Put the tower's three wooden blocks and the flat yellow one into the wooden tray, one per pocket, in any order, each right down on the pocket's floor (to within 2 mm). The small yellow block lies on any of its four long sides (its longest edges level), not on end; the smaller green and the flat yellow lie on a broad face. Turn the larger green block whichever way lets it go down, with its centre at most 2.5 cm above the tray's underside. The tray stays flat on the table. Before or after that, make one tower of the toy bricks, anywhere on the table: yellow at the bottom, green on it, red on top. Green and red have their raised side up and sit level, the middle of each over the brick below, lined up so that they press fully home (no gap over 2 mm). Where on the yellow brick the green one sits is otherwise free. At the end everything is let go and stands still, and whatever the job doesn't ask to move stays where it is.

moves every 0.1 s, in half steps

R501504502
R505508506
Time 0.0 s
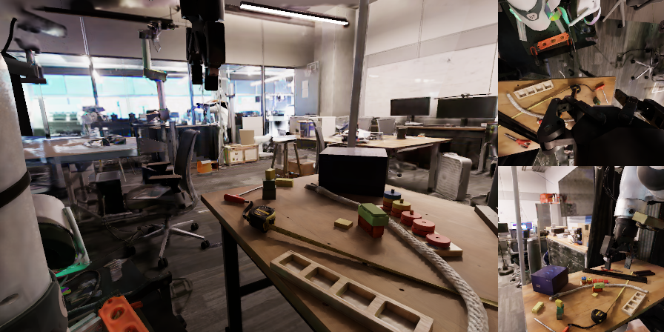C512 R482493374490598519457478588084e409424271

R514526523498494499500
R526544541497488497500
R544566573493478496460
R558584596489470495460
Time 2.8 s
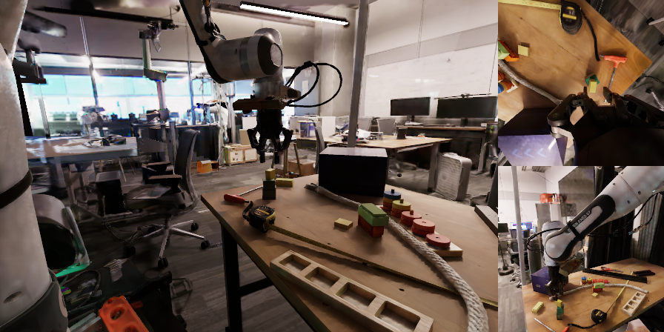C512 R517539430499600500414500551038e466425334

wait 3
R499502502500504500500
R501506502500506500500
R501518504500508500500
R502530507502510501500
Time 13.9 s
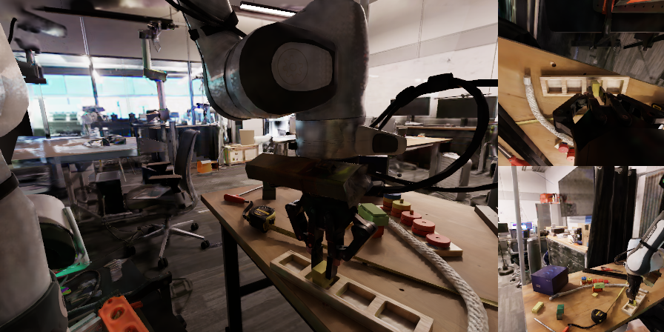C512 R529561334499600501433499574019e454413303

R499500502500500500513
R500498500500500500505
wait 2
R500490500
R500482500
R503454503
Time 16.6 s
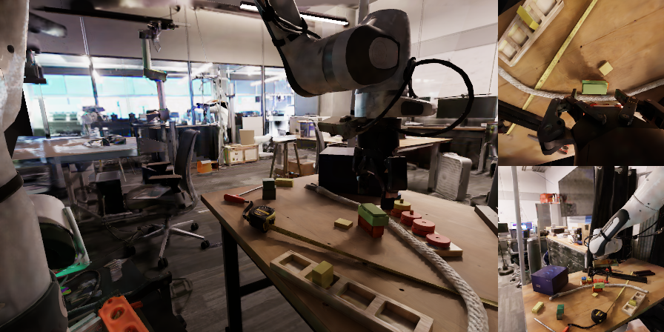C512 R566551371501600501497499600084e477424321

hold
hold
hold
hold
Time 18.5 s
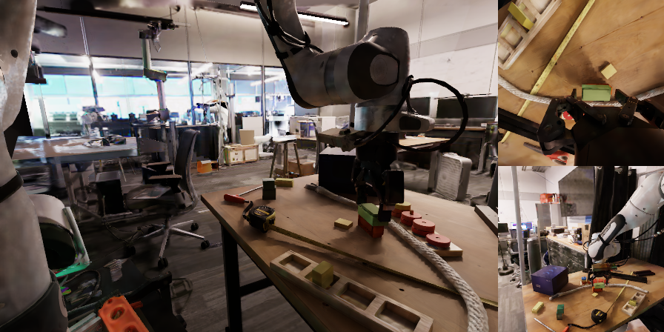C512 R565558372498600499498501600084e480427323

R506502502
hold
R498504499501500498460
R497504497500500500460
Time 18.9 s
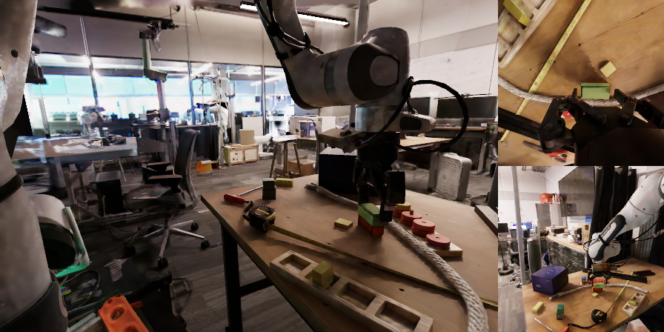C512 R566558372500600500498500600077e480427323

R495502496500500500460
R497500497500500500460
R498500499500500500460
R496500499500500500460
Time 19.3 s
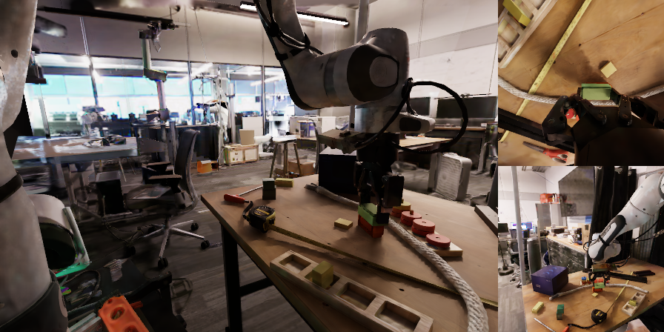C512 R566558372500600500498500600064e480427323

R496500499500500500460
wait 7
R498492499
R498484499
R495448503
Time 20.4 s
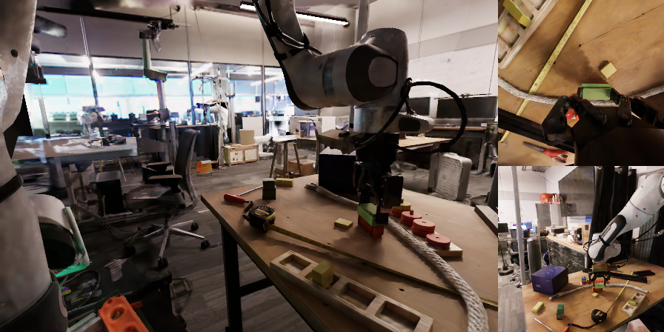C512 R566558372500600500498500600064e479426323

R494412507499496502490
R477378531499486502490
R464358554499478504490
R442378594497462503490
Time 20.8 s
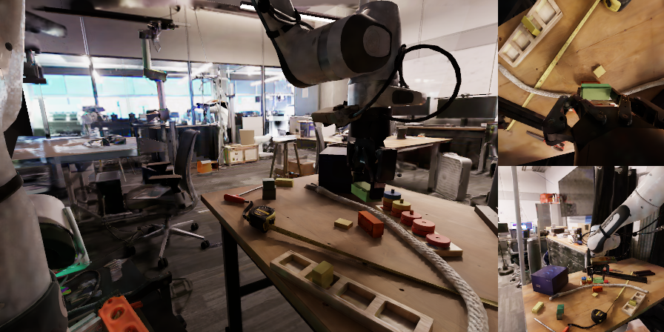C512 R562544376500600500492500600064e474422321

R427408623497450503490
R421448646496440505490
R423476659494434507490
R433490666494432507490
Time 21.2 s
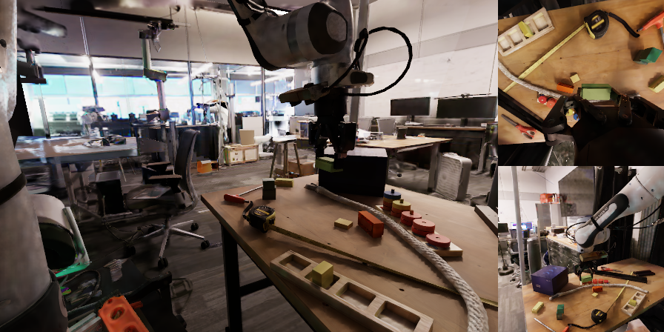C512 R547535397500600499464501593064e468421323

R446496672494432507490
R459500680494432507490
R468500684492432506490
R479502690493432504490
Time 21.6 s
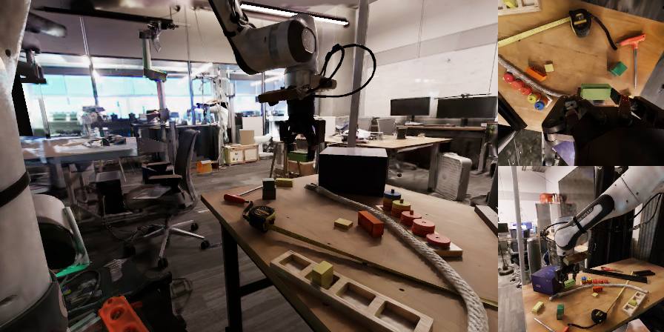C512 R537535422499600497435502576064e471427333

R483502695493432504490
R491518697493432504490
R497532699493434504490
R505568678493442504490
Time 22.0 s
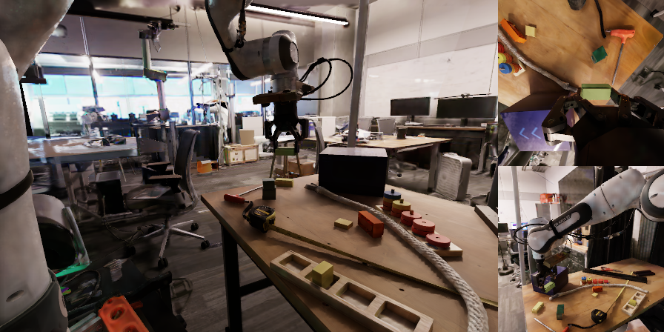C512 R531536448501600494414504551064e476440348

R512598660493450504490
R516614617494464505490
R519614585497474503490
R519584551498484501490
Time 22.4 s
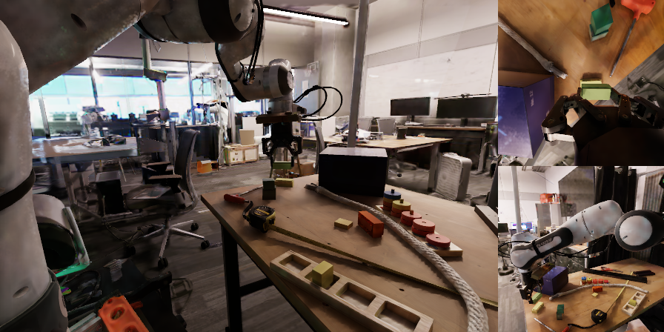C512 R531552463501600492407503536064e480460362

R516548532498490501490
R512516522498492499490
R507496519498494499490
R504492514498494499490
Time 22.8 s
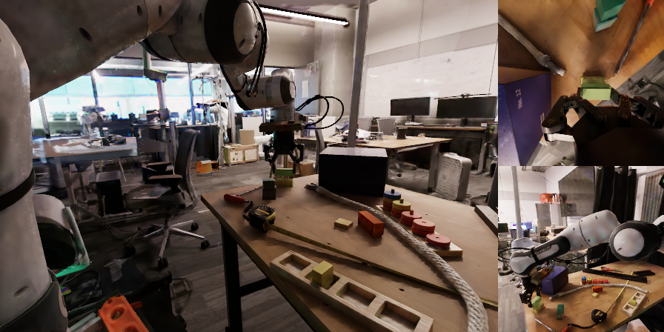C512 R533557465500600492406503535064e481466364

R501494511498494499490
R500498508498494499490
R500500508498494499490
R502498509
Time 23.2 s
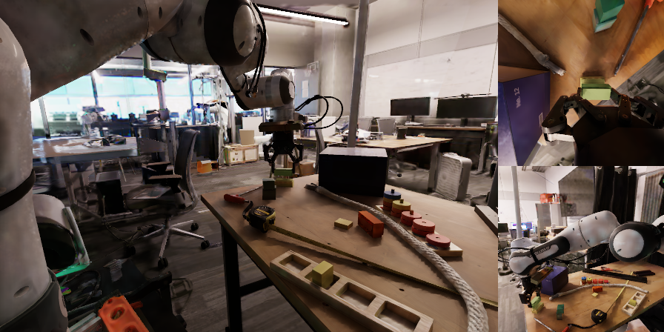C512 R532557465500600491406503534064e481467364

R505494510
R508492509
R507490506
R505494504
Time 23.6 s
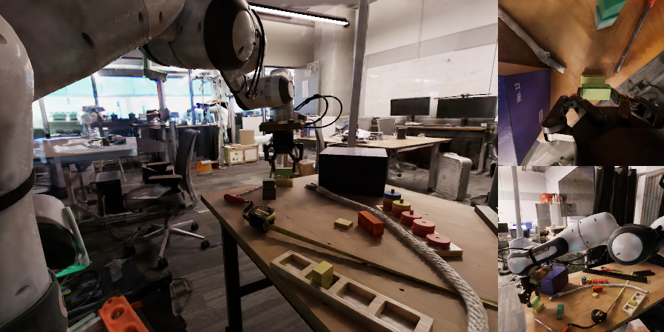C512 R533557466501600491405504532064e480469365

hold
hold
R496502499
R496502501
R496500501
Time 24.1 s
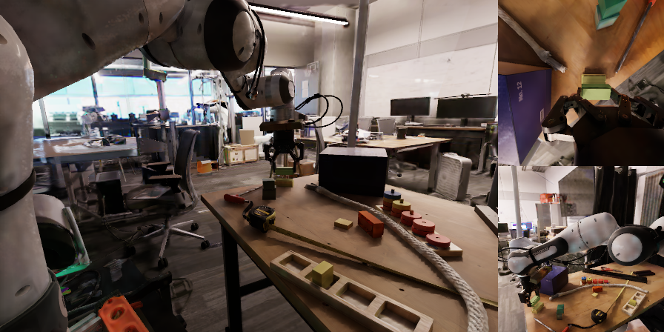C512 R533557467501600491406504533064e480469365

hold
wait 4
R496500493
R494502486498498499490
R492502479
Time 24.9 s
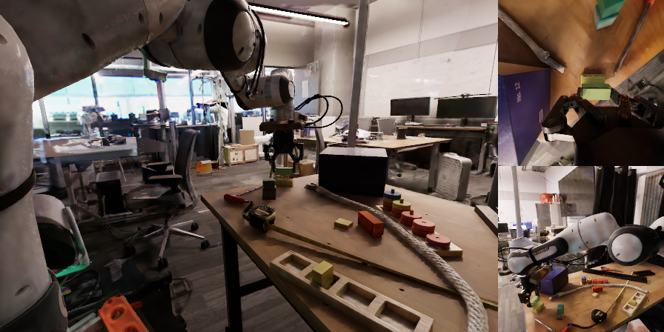C512 R533557466501600491406504533064e480469365

R489502474
R490500476
R493500479
R496500484
